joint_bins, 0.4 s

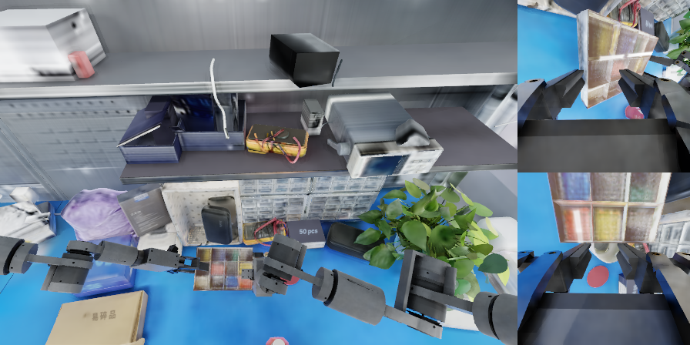R joints 133 -105 -136 -73 1 88 -21, 462 13 131, 47 10 -87, 88 -1 48, 39. L joints 57 45 -7 -106 -20 25 -97, 464 200 148, 20 -60 -77, -15 -80 58, 51. Torso joints 112. Base. Camera 104 4 926, 72 0 -70, -1 -100 -1

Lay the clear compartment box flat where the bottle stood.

134 120 121 144 133 123 138 138 137 122 127 130 131 117 129 171 128 128 128 128
